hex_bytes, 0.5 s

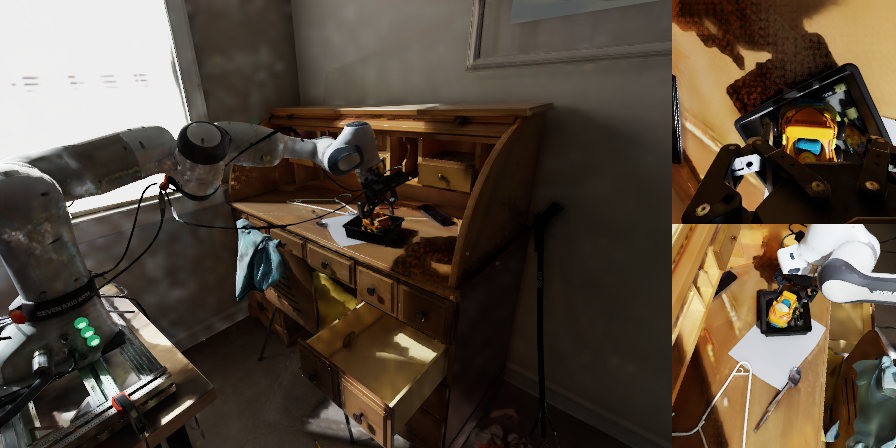R 136 428 1057, 24 96 16, -87 28 -41, 77. Camera 847, -2 38 92, 100 6 0

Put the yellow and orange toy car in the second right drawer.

8067FF7FE800800800918
